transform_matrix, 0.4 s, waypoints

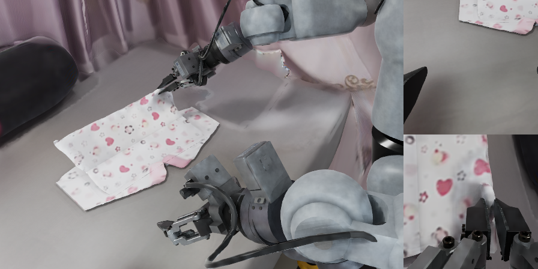R 573 1 121, 70 37 -61, 71 -28 64, 9. L 297 335 180, 79 -21 -58, -24 -97 2, 98. Camera 22 733 719, 40 -67 -63, -86 -51 0
right matrix: -0.071 0.715 0.696 0.573 0.886 -0.275 0.373 0.001 0.458 0.643 -0.614 0.121; gripper: 0.009
left matrix: 0.570 -0.240 0.786 0.297 -0.124 -0.971 -0.206 0.335 0.812 0.020 -0.583 0.180; gripper: 0.098

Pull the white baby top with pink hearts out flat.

right matrix: -0.076 0.711 0.699 0.575 0.884 -0.276 0.377 0.003 0.461 0.646 -0.608 0.123; gripper: 0.000
